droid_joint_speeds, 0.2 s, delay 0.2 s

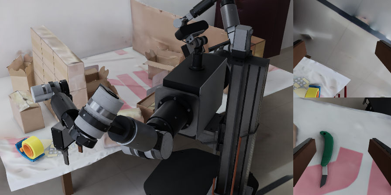R joints 58 57 -81 -108 -20 -79 28, 258 -578 204, -56 22 -80, 30 95 5, 58. L joints 103 -42 61 111 -133 -85 -35, 334 542 294, 0 0 -100, 0 100 0, 74. Torso joints 237. Base. Head -22 47. Camera -434 1371 1191, 41 -76 -51, -88 -48 0

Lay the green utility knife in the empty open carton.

[-0.50, -0.23, -0.06, 0.07, -0.32, 0.36, -0.11, 0.22, 0.00, 0.00, 0.00, 0.00, 0.00, 0.00, 0.00, 0.00, 0.000, 0.000, 0.000, 0.00, 0.00, 0.00]
